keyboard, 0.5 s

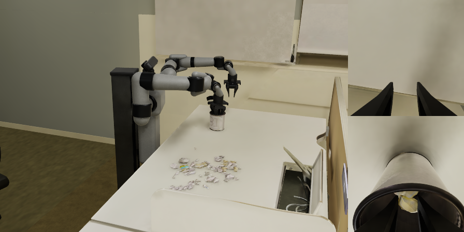R 247 754 2044, -2 100 -1, 93 2 36, 23. L 358 693 2273, 0 100 -1, -99 0 12, 28. Base. Camera 823, 0 34 94, 100 0 0

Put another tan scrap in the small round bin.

R> d1 f1 w1 z15
